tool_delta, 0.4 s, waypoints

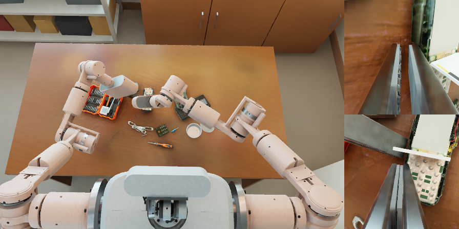R -121 1173 528, -30 87 38, 95 25 19, 0. L -155 1230 570, 58 81 -3, 81 -58 -4, 5. Camera 1246, 1 93 37, 100 -1 0

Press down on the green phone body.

R500500500500500500500 L497500500500500500499
